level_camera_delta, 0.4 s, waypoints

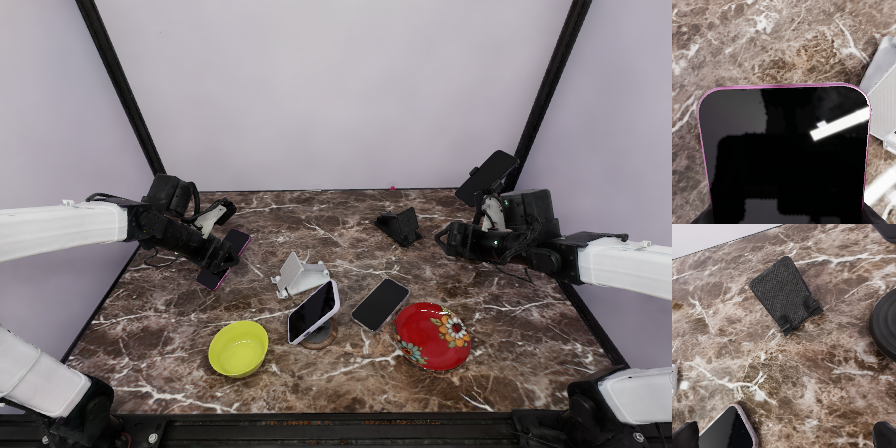R 257 490 512, -35 58 73, 92 37 15, 95. L -266 528 516, 38 83 42, 82 -9 -56, 72. Camera 635, -1 65 76, 100 2 0

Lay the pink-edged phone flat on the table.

R500500500 L428537486470470524458
